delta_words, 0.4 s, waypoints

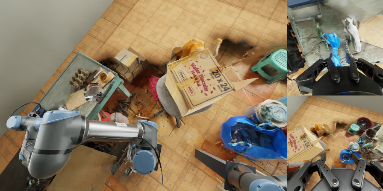R 621 520 77, 12 88 45, 97 -2 -23, 87. L -776 958 36, 1 100 0, 67 -1 74, 52. Camera 1047, -10 96 25, 99 11 0

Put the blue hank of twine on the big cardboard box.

L left 4 near 18 ccw 4 open 1
